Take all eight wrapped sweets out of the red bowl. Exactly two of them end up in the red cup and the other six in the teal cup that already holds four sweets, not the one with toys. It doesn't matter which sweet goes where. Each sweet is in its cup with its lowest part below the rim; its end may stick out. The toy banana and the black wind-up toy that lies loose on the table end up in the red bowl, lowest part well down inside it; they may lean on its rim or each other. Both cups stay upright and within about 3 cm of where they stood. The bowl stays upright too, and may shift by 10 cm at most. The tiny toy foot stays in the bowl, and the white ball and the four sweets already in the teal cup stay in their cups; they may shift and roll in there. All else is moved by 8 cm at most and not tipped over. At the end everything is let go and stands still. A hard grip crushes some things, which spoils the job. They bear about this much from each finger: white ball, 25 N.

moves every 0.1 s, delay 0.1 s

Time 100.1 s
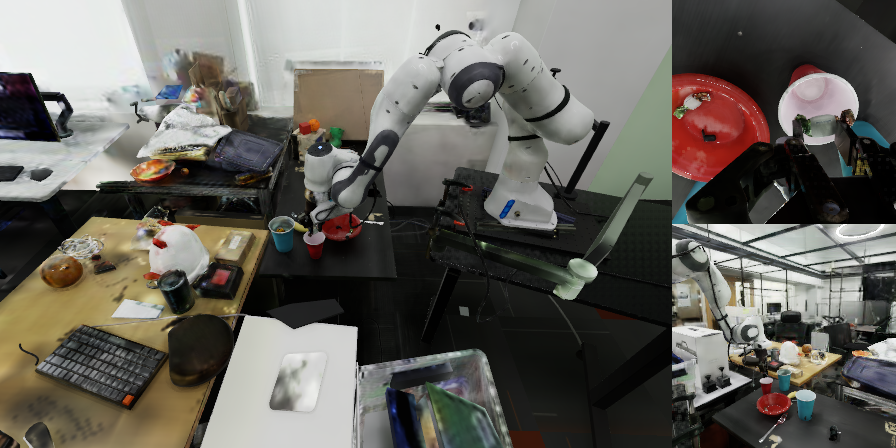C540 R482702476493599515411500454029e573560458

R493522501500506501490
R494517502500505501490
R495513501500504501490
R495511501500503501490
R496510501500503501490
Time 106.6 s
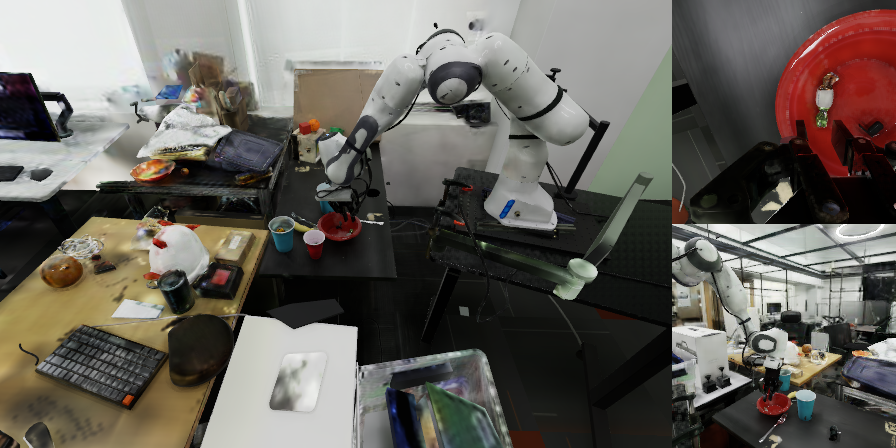C540 R514713505523597490410525536023e569562474

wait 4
R499514499
R498525496
R497530495
R497533498
R495531501
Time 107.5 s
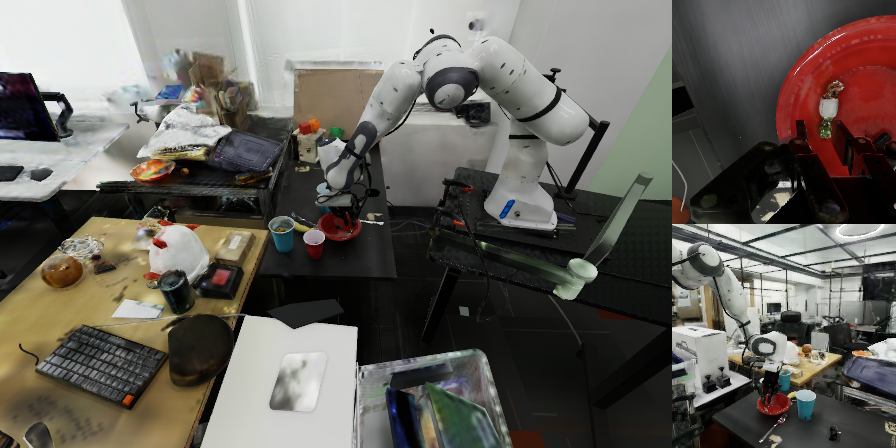C540 R515719503525596490411527535023e568566474

R494527502
R493523503501501503500
R493518502501501503500
R493515502501501503500
R493513501501501503500
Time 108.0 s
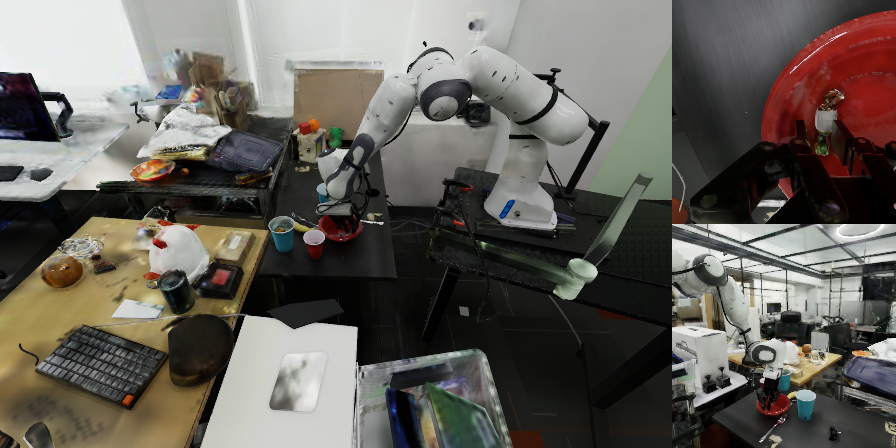C540 R515727503526596491411528535023e565572475

R493512501500501503500
R494513501500501503500
R494512502500501503500
R495509502500501503500
R495506502501501503500
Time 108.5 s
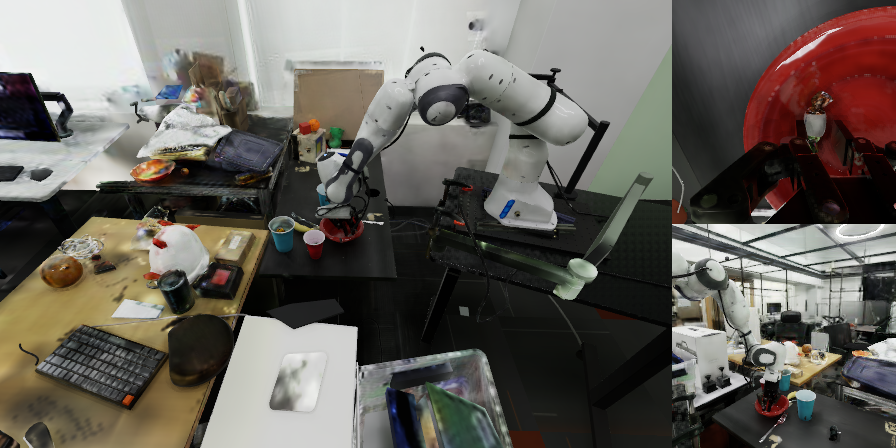C540 R515730503526596491411528535023e565575475

R495504501501501503500
R495503501501501503500
R495503501500501503500
R496503500
R498503500500501502476
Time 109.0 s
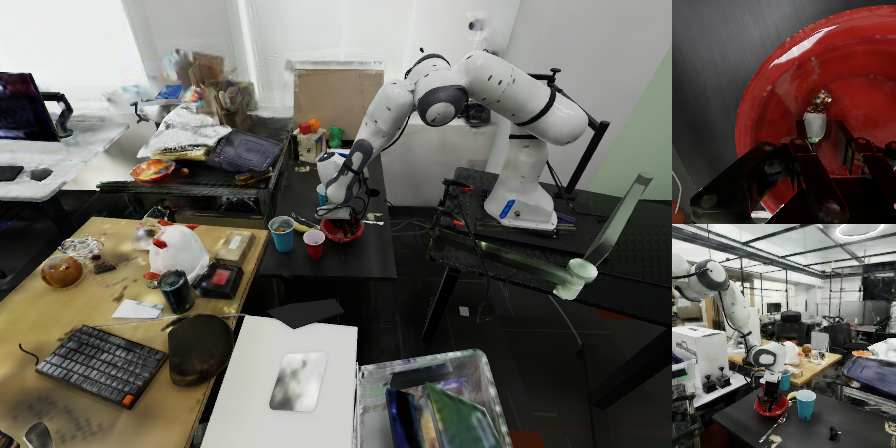C540 R514730504525596491410526536023e565576475

R499503500500501501476
R500503500500500501479
R502502499500500500484
R502502499500499500484
R502502499500499500484
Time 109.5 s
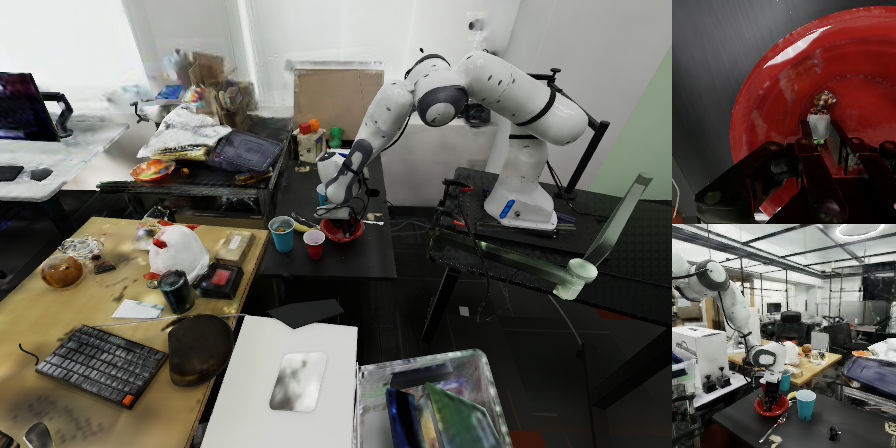C540 R513730504523597491410525537016e565574475

R502502499
R502502499
R502502499
R502502499
R502502499
R502502499
R502502499
R502502499
R502502499
R502502499
R502502499
R502502499
R502494499
R502486499
R499468497499496502490
R496450495499492503490
R488434485498485505490
R483423477497479506490
R478423469497475507490
R476428464497473507490
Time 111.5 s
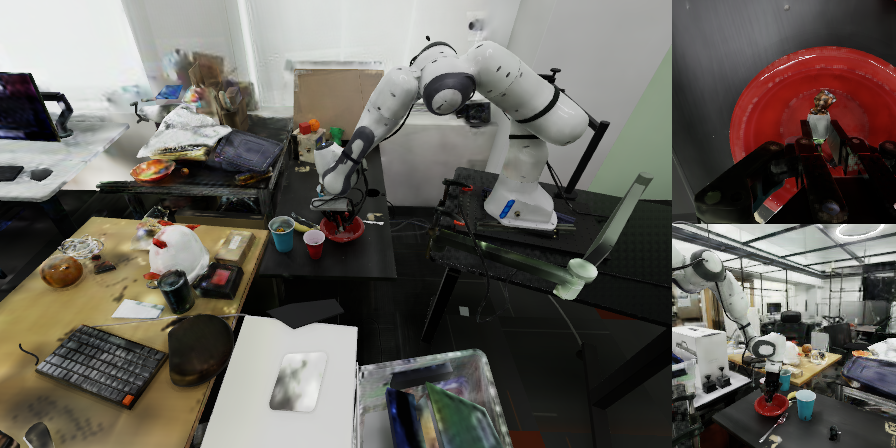C540 R505717500517598492405518526016e567567474

R473437461496472506490
R471445459495471506490
R473458462495474504490
R473469467495476503490
R474477470496478502490
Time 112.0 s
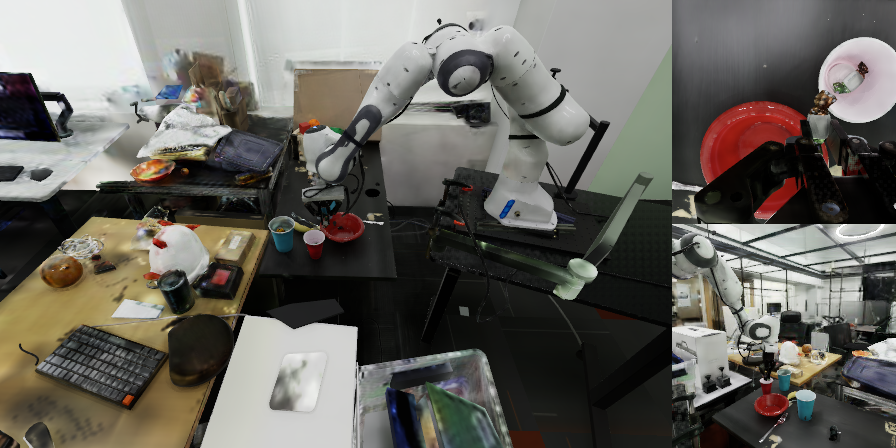C540 R488698483506599489400506494016e572557471

R479498478496479501490
R484516484496479501490
R488531491496480501490
R493528497498484500490
R494527502499488500490
